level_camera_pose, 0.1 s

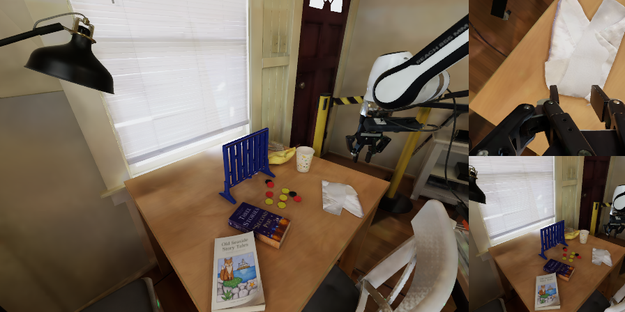R 450 362 617, 0 100 0, -99 0 13, 40. Camera 537, -2 46 89, 100 5 0
R613591404500600500401500513040

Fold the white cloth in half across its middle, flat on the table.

R612591404500600500401500513040
